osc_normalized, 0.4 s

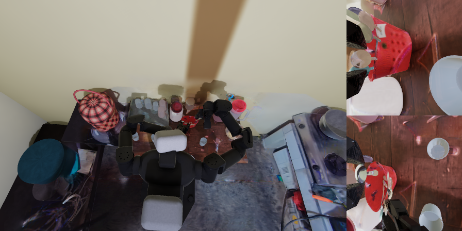R 444 -216 263, 19 9 -98, -8 99 8, 30. L 446 -109 145, 70 -20 -69, 21 98 -7, 34. Camera -160 -27 1411, 47 2 -88, 7 -100 2

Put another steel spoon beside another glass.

[0.000, 0.000, 0.000, 0.000, 0.000, 0.000, 0.46, 0.004, -0.006, -0.008, -0.003, 0.002, 0.003, 0.24]
